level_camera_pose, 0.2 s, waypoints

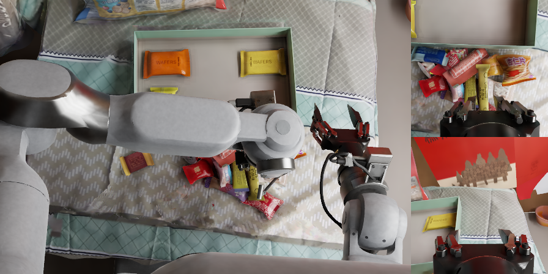R 262 1064 297, -7 56 83, 99 12 0, 69. L 103 1089 179, 1 100 1, 100 -1 8, 31. Camera 1176, 0 98 21, 100 0 0
R565766324493556583599512500069 L526772295501600501600499508031

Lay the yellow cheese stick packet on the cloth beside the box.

R565766324493556582599512500069 L526774295501600501600499509030
